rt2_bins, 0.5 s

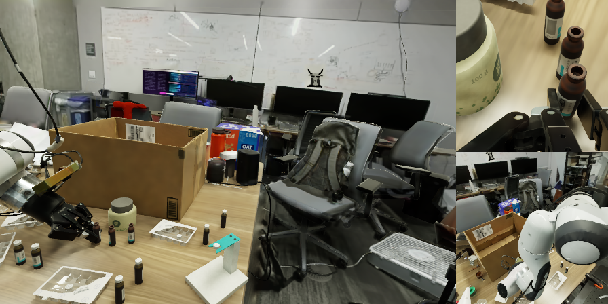R 485 134 31, 26 -75 -60, -95 -32 -1, 17. Camera 27 -302 449, 95 17 -27, 20 -97 9

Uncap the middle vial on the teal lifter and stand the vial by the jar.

0 129 128 128 128 128 128 255
